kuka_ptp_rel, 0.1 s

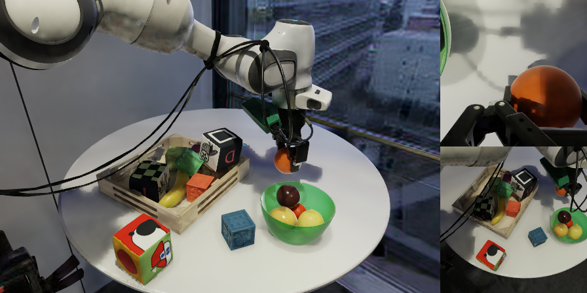R joints 2 59 -18 -61 18 122 12, 789 -126 73, 8 -2 -100, 46 89 2, 69. Camera 184 -486 492, 62 62 -48, 71 -70 0

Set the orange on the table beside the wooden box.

PTP_REL {A1 0.00, A2 0.62, A3 0.08, A4 0.24, A5 0.09, A6 0.38, A7 0.04}
GRIP(28.8)
